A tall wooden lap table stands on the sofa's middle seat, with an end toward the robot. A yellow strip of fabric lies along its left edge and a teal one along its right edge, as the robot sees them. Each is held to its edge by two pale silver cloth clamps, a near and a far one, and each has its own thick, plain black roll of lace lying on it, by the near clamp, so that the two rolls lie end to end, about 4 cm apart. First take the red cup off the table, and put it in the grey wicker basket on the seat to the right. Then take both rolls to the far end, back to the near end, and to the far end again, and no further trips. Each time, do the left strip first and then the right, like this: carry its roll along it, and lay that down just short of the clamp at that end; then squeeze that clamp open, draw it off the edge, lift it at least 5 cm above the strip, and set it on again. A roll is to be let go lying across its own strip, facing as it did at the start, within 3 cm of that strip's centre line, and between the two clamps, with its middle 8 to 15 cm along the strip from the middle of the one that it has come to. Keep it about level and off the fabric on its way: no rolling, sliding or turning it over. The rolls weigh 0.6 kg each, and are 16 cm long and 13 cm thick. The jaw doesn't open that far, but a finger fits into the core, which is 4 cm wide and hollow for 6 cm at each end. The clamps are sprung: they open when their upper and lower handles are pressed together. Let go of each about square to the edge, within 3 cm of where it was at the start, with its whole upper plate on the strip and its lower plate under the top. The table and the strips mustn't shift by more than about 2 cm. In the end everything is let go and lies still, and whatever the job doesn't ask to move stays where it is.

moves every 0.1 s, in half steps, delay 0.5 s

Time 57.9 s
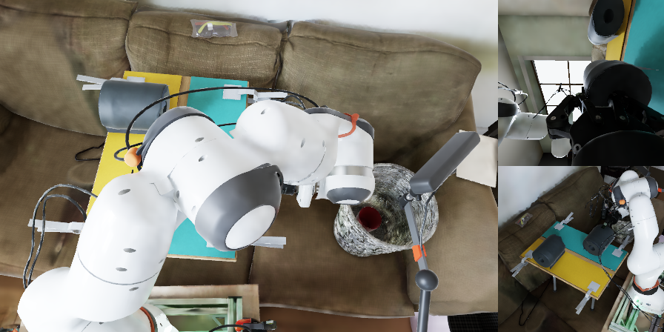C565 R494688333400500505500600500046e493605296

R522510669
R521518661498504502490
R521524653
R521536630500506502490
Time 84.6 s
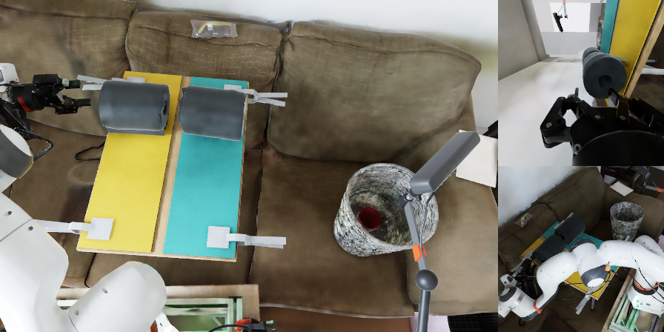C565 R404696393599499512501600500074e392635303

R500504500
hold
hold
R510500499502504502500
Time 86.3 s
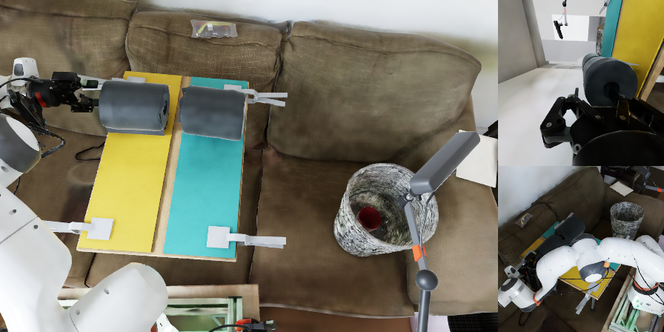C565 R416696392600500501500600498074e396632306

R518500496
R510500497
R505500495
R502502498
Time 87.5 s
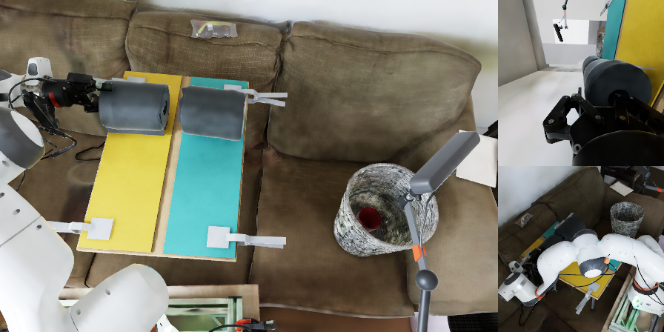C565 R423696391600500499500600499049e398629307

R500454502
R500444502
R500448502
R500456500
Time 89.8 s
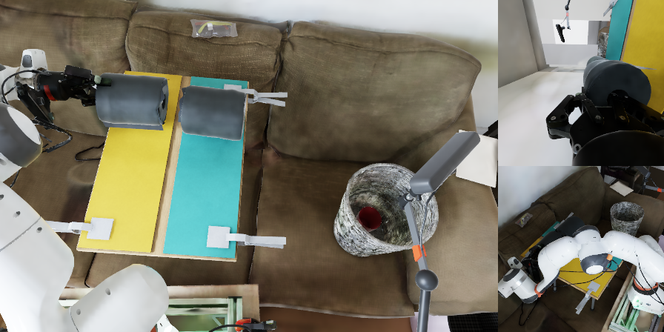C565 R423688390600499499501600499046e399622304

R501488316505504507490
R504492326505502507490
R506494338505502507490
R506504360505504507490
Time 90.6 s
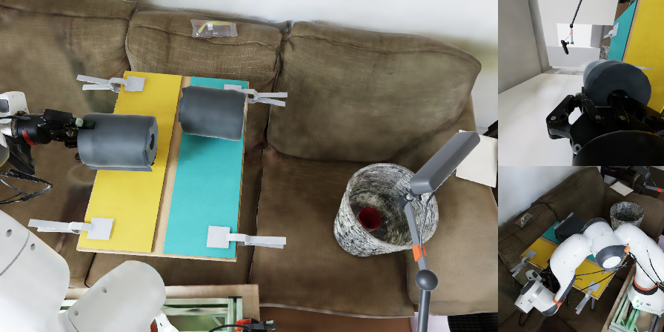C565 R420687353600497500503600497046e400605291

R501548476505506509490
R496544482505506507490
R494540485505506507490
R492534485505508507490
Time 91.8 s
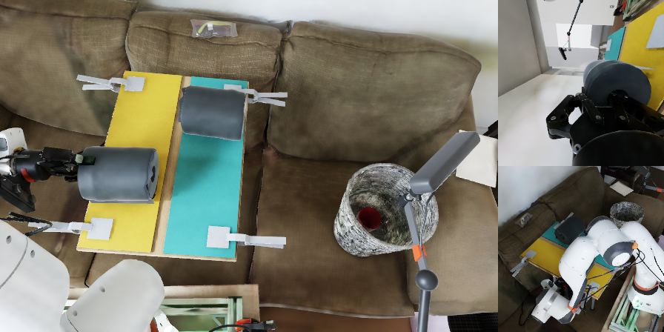C565 R421694338600497501503600498046e400602287

R496506502
R496506501
R496506501
R496506501
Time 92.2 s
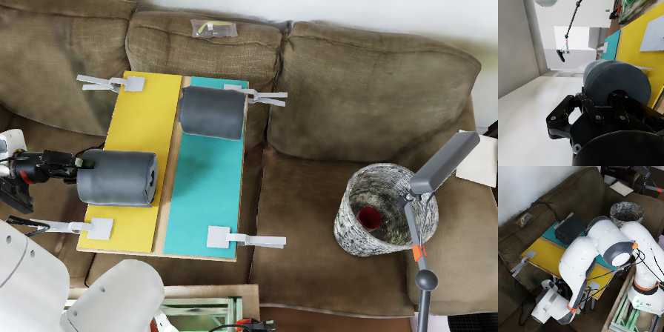C565 R421695336600499499501600499046e400602287

R498504498
R498504498
R498504498
R498504500
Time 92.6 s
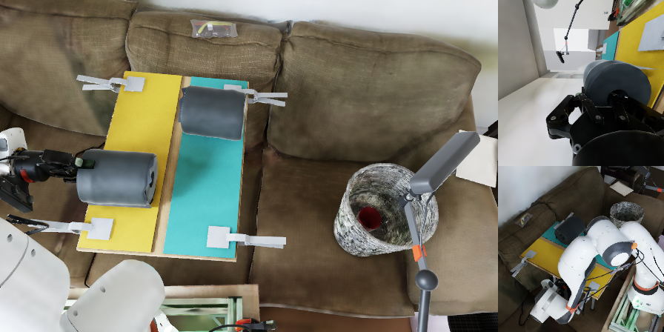C565 R421696337600499497501600500046e400603288

R498504500
R498504500
R498504500
R498504500
R498504500
R498504500
R498504500
R498504500
R498504500500498502528
R498502500500498502528
R498504500500498502528
R502500500500500500520
R496498501502500498511
R484496502
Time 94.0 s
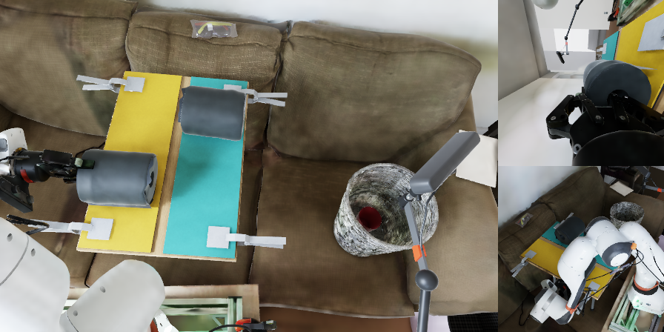C565 R421696337600499497501600500046e400603288

R458496503
R436492502
R410494493
R394498487499502494500
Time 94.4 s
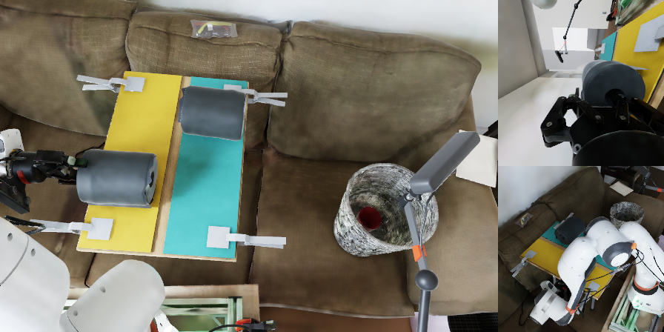C565 R419696336600501498499600499074e400603288

R371522468498500496500
R355544454496500499500
R351568436
R353582426499500496500
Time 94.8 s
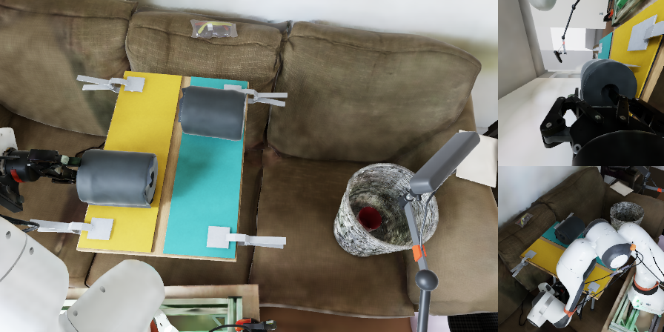C565 R410697336600503498497600501074e396607288

R373594417501500492500
R392598411503500490500
R423586417504500485500
R448574426504500483500
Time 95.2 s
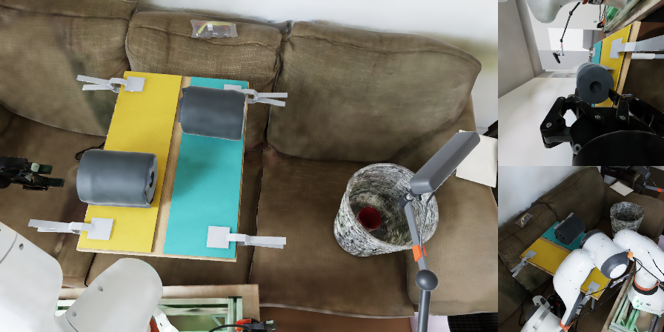C565 R392703330600507499493600499074e389616286

R475546449504502485500
R492524469504502487500
R498502488505502491500
R499490496503502494500
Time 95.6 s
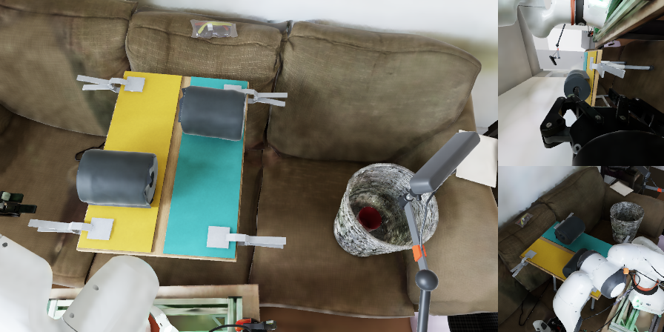C565 R375718316600506500494600498074e379631283

R498482498503502496500
R500482498503502496500
R502482500503500494500
R504484499503500494500
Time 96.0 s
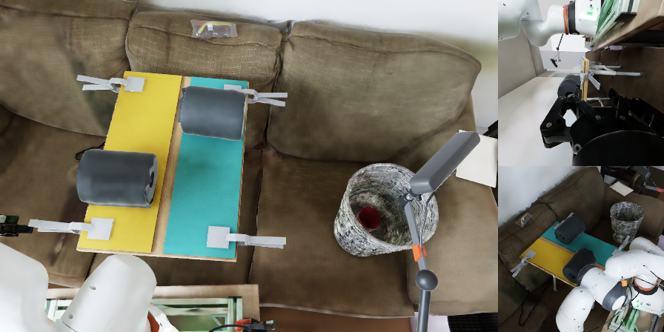C565 R372727309600502500498600498074e375642280

R504488499
R502492502
R500494502
hold
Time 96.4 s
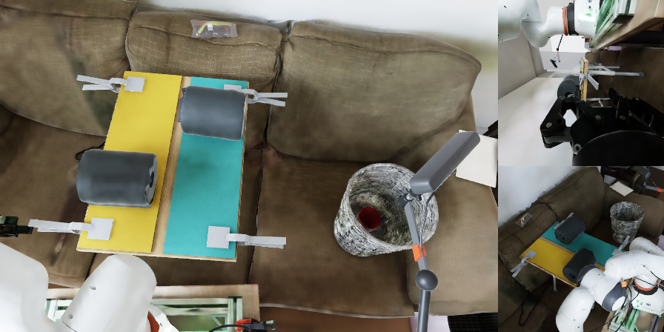C565 R371726309600502500498600499074e375642280

hold
hold
hold
hold
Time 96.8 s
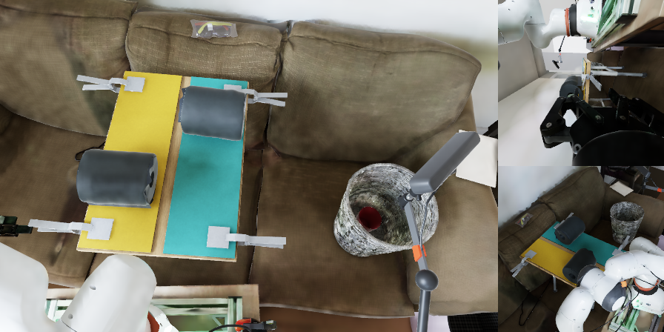C565 R372725309600500499500600500074e375642280

hold
hold
hold
hold
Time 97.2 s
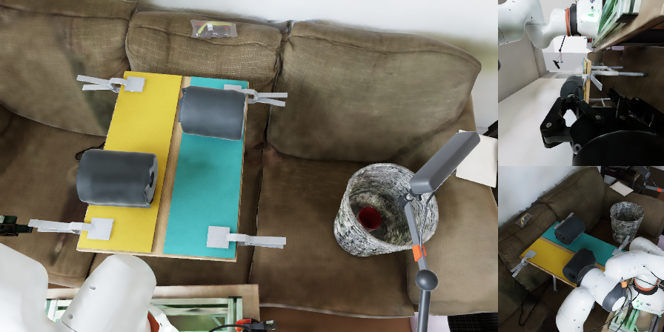C565 R372725309600500499500600500074e374642280

R510502501
R520502499
R538502499
R556502499
R566502500
R570498499
R568494499
R562492498501500506500
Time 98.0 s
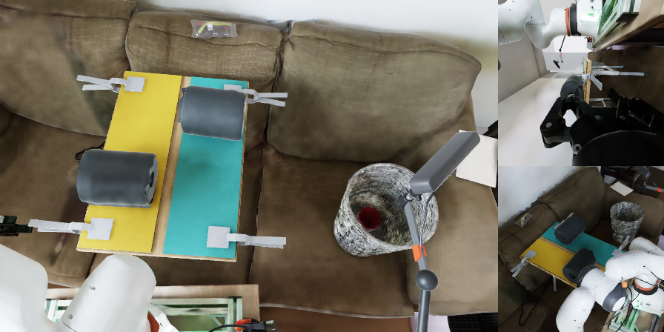C565 R373725309600499500501600500074e375642280

R554492495501500506500
R546494496501498508500
R536496495501498508500
R526498495501498508500
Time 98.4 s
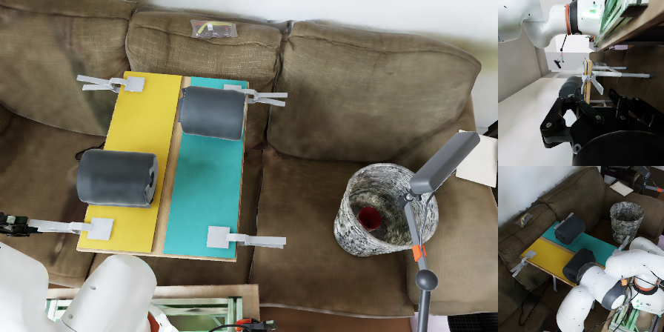C565 R380726310600497499503600500074e376639281

R520498495501498508500
R518500498501500506500
R516500498501500506460
R514500498501500506460
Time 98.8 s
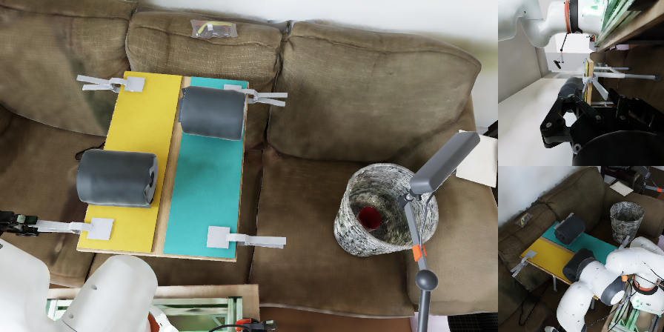C565 R385725310600497499503600499074e377635282

R514498496501500506460
R512498496501500504460
R507500495500500502460
R505500495498500500460
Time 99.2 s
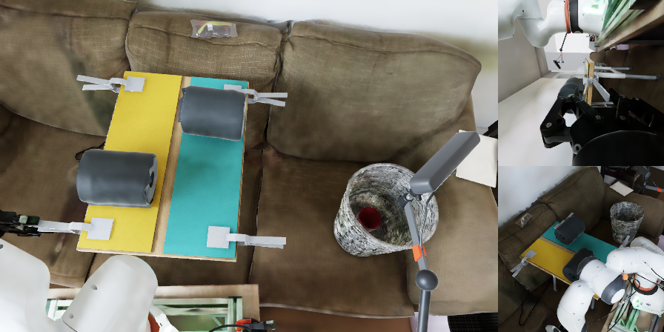C565 R386725310600497499503600500071e378633282

R501500496498500498467
R498498498500500498475
R484498502500500498479
R472498504500500498479
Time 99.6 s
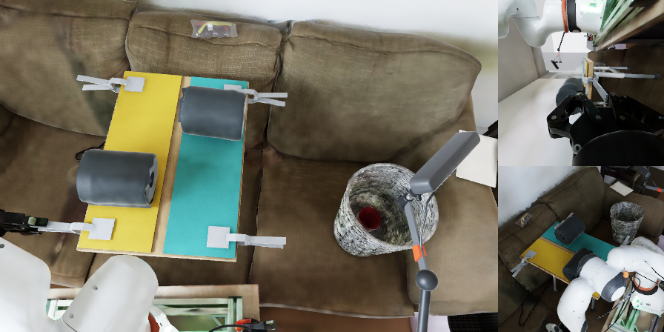C565 R387725310600500499500600500033e379631283

R446496505500500498479
R422494506
R408496506
R402500504497500494490
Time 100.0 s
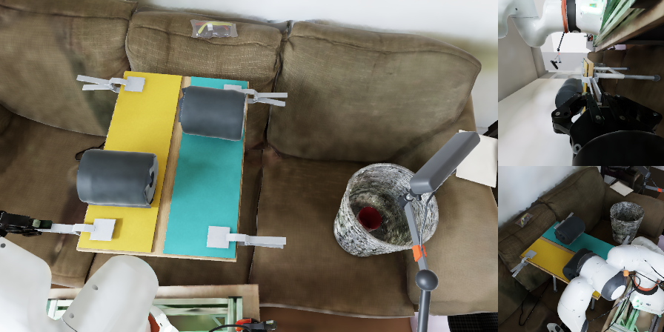C565 R388725309600500499500600500021e379630283

R406506504497500492490
R410510503497500492490
R416512505497500490490
R420510506497500490490
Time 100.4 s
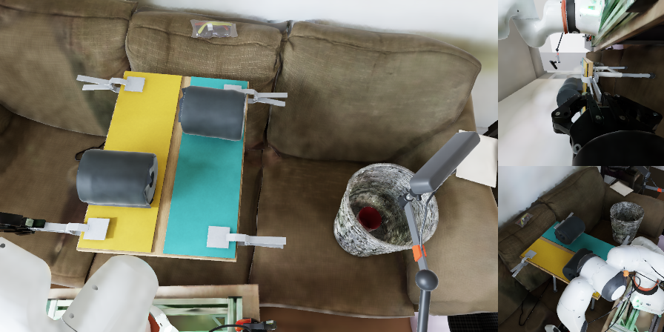C565 R380723310600503500497600501021e378633282

R428506507497500490490
R435502510497498490490
R449484509497498492490
R458466505499498492490
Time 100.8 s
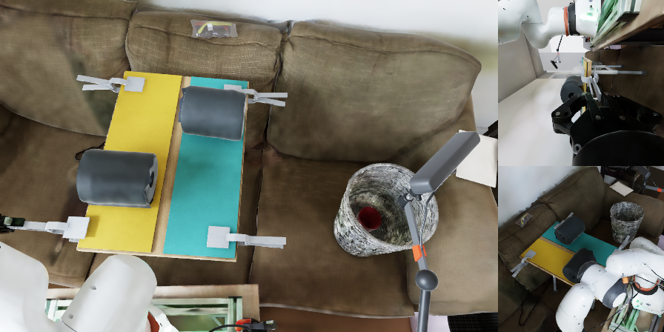C565 R369723310600504500496600501021e375640280

R474428503499498492490
R488396504499498492490
R501382504497496494490
R510374503497496494490
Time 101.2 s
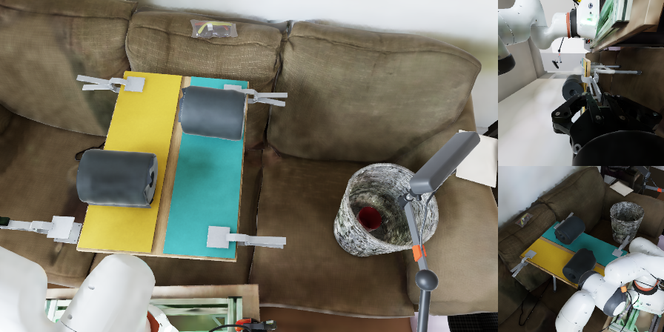C565 R361722310600503499497600500021e373649278

R516394502497496492490
R518416502495496493490
R518450502495496491490
R516472500495496491490
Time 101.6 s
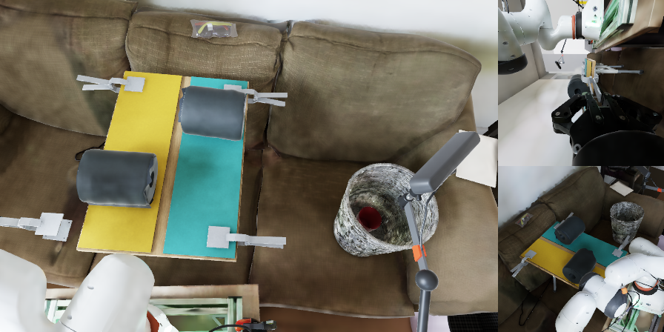C565 R358713310600503498497600501021e373647277

R512486500495496491490
R508492501495496493490
R504492503495496493490
R501492504497496494490
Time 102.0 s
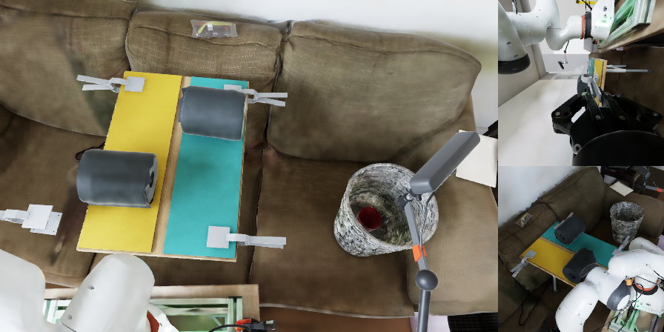C565 R359700310600504498496600502021e374637276

R501492504497496494490
R498492502
R498492500
R498494498
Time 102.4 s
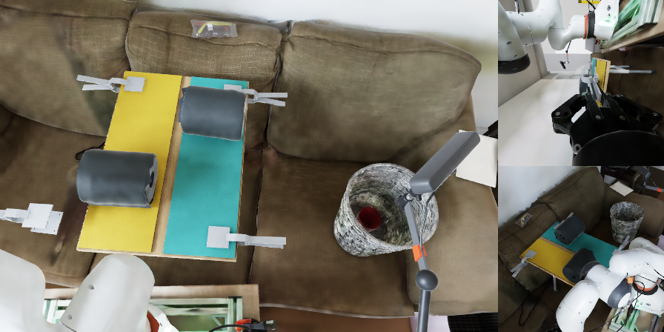C565 R361699310600502499498600501021e375634276

hold
hold
hold
hold
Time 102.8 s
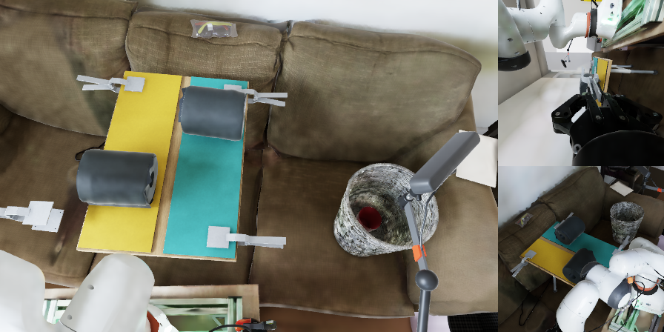C565 R361698311600500500500600499021e375634276

hold
hold
hold
hold
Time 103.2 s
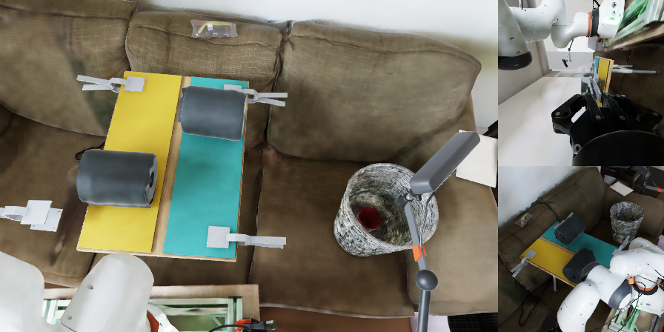C565 R361698310600499500501600500021e374636275

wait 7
R496516501
R492530501
R484564502
R476596503
R472614504
R470620504500500500490
R478606505
R486588504
R500558502502502500490
R510534501
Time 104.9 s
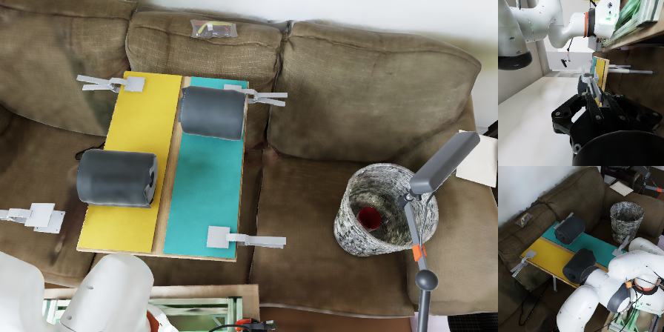C565 R359707311600499500501600499021e373644275

R522514499
R532506500
R542504499
R552500495
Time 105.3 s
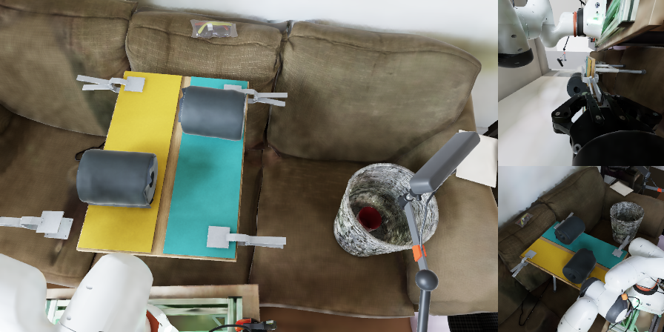C565 R359722311600498500502600499021e372658275

R559496490503502506490
R565492486503502506490
R570492481503504506490
R576492478503504506490
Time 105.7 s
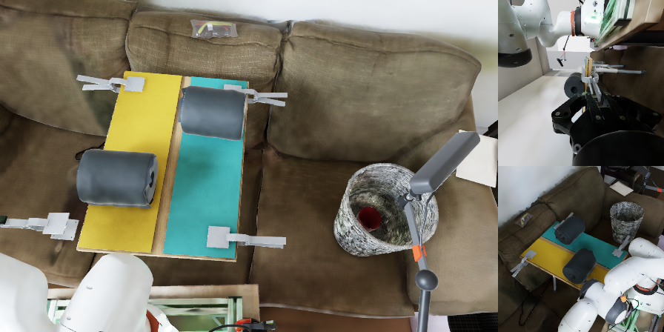C565 R362725312600496501504600498021e372659276

R580494476503504508490
R584494475503504508490
R580492476503504508490
R573492475503504508490
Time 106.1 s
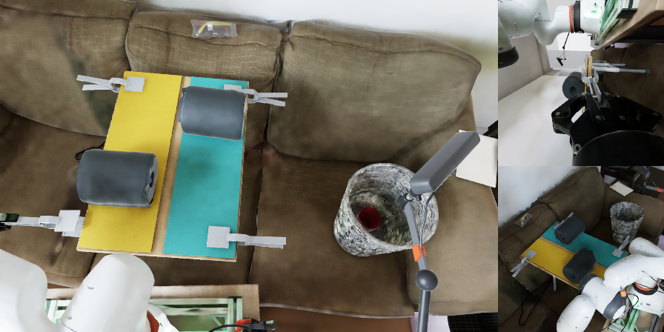C565 R368725313600495501505600499021e373651278

R561492474503504510490
R551494473503504510490
R535494475503504510490
R525494477503506510490
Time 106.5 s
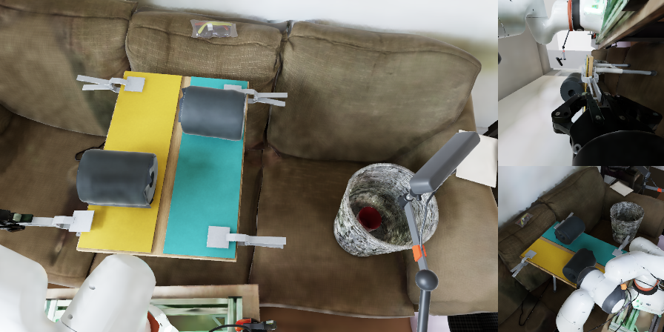C565 R378725313600494502506600499021e375643280

R517496478503506510490
R513498478503506510490
R513500478503506510490
R512500480503506510490
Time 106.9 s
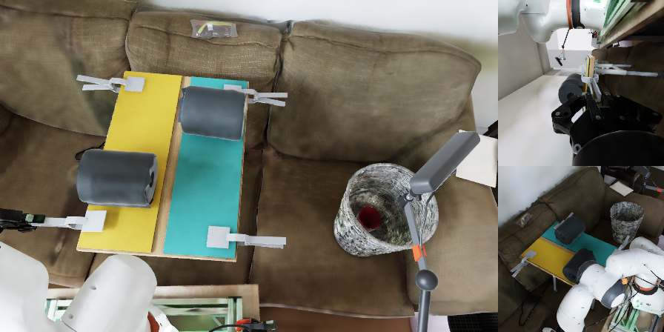C565 R384725313600494502506600498021e376637281

R512498484503506508490
R511496489
R507498493
R506500497
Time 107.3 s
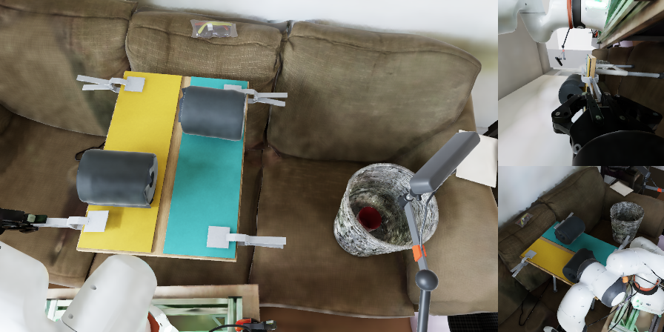C565 R385725312600495502505600498021e377635281

hold
R498504500
R496504501
R496502501
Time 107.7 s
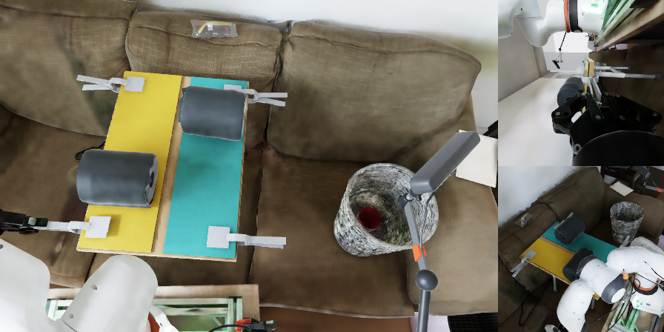C565 R386724310600499499501600500021e378632282

R496502502
R496502502
R496502502
R496502502
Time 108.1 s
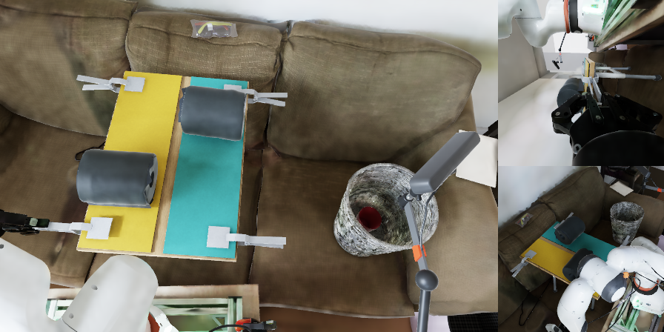C565 R386724310600499499501600500021e378632282

R496502502
R496502502
R496502502
R496502502
R496502502
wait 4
R500496500
R500494500
R500494500
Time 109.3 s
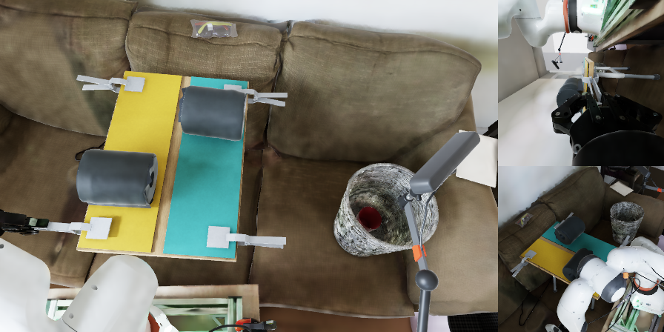C565 R386725310600499499501600500021e378632282

R502496500
hold
hold
hold
R502498502500498500540
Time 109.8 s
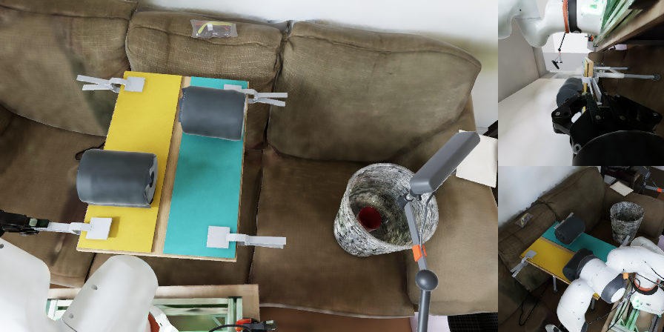C565 R386725310600499499501600500021e378632282

R500498500500498500540
R500500500500498500540
R502500502500500500540
R502500502500500500534
R502500502500500500525
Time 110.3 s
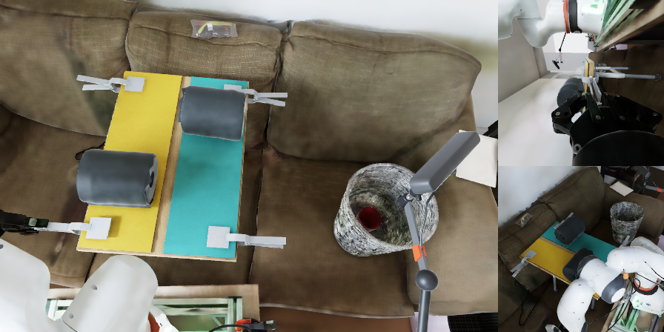C565 R386725310600498499502600500021e378632282

R488502502500500500517
R474502501498500500508
R448502501
R426506501
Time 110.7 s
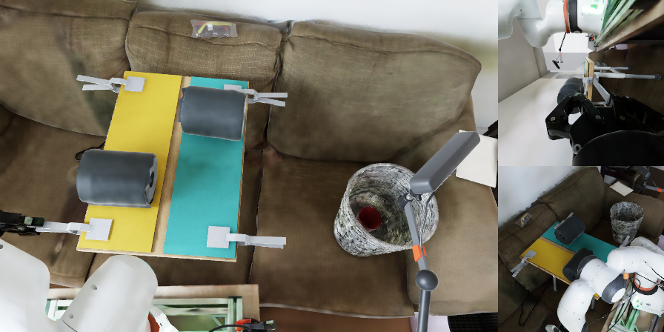C565 R386724310600498499502600500061e378632282

R420506504500502502500
R424506508501504504500
R441486530505518509500
R456464548508530515500
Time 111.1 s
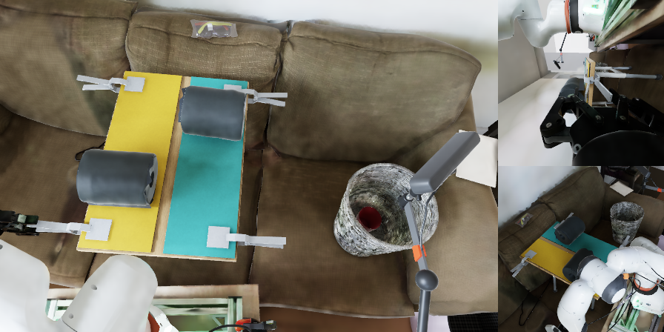C565 R384723310600498499502600500074e377634281

R481436573513550521500
R503416586515564526500
R530406595518572530500
R551400596520576530500
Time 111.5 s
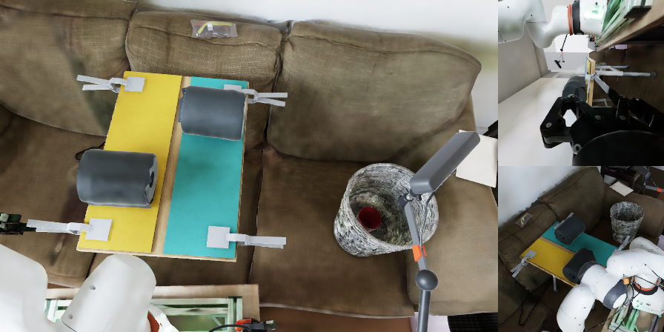C565 R374721310600499499501600501074e376638281

R565400586521578525500
R575402579523578521500
R586410570522576517500
R593416563522576515500
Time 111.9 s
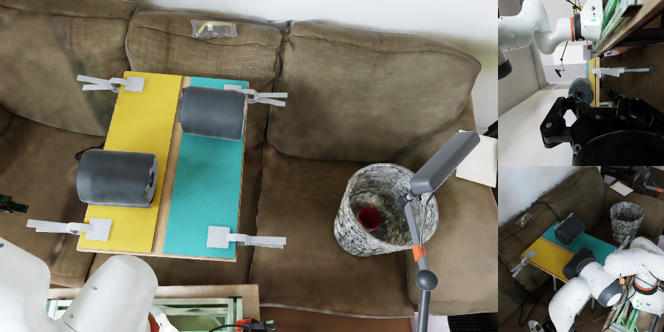C565 R374710323597507476495599509074e380637288

R602422556520576514500
R610426553520576512500
R619432545517578510500
R624438539515578508500
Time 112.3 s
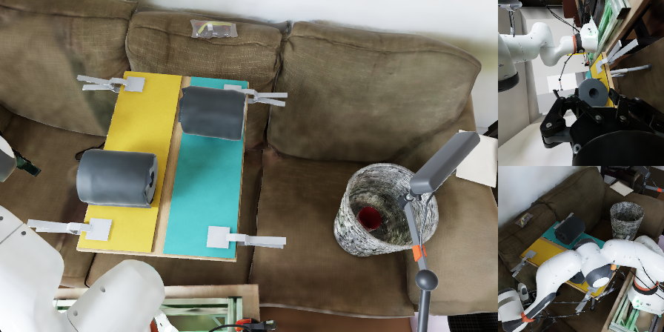C565 R386694338579522443490597523074e393627300

R629444532513578508500
R631448528513578506500
R634454521511578507500
R634458519511578507500
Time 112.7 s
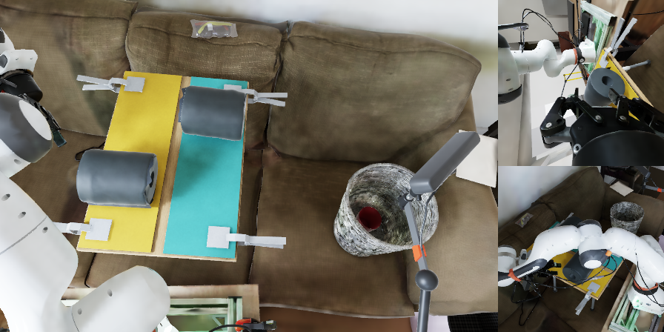C565 R407681350547533418496593536074e411618310

R635464517511580509500
R635468517509580509500
R635474517509580509500
R635480517507580507500
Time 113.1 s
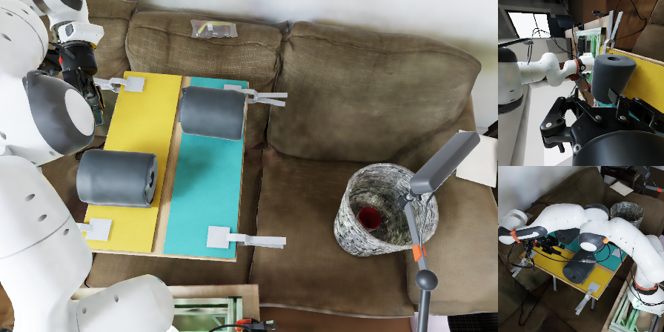C565 R427674356517539410506591541074e426613314

R635488519507580507500
R636492523505580507500
R637500527505582509500
R639508531503582510500
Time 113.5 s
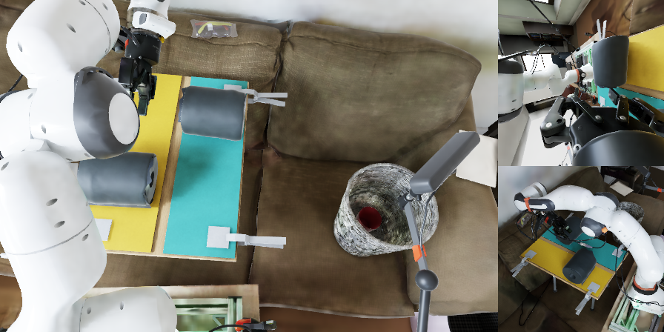C565 R450669359480544412518590541074e444610315

R642522536499580510500
R643534542498580512500
R637548549494580517500
R636558553492578519500
